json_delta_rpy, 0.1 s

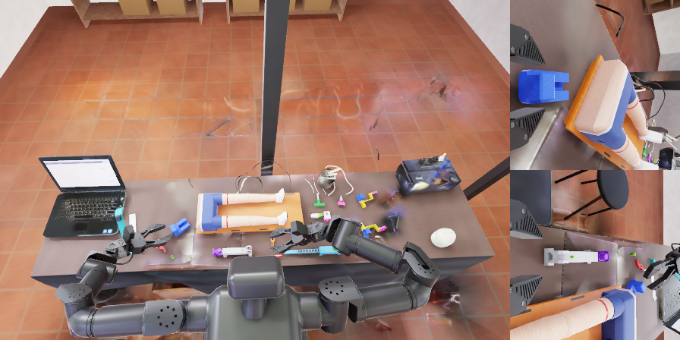R 295 -93 136, 0 76 -65, 100 0 0, 46. L 395 405 66, 52 -70 -49, -80 -60 0, 54. Camera -82 -1 1339, 53 -2 -84, -4 -100 0

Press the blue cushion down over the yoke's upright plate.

{"right": {"grip": 0.44}, "left": {"position": {"x": 3.2, "y": -5.3, "z": -3.0}, "rotation": {"roll": 0.0, "pitch": 0.1, "yaw": -0.1}, "grip": 0.59}}
